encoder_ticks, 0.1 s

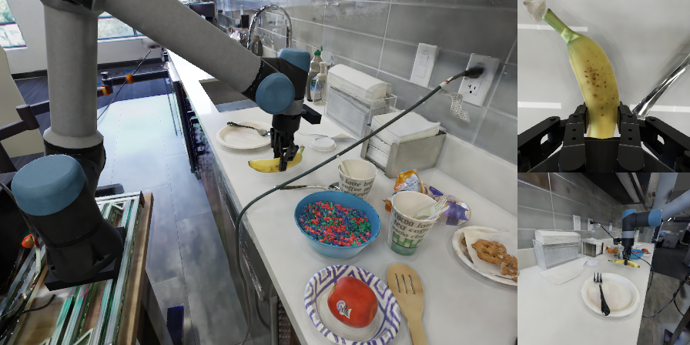R joints -177 -72 109 -119 -91 -6, 503 160 45, -14 -2 -99, 16 -99 0, 30. Camera 308 -531 490, 15 82 -55, 98 -21 -4
38,1234,3286,689,1015,1981,30

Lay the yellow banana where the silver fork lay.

35,1253,3297,660,1014,1979,30
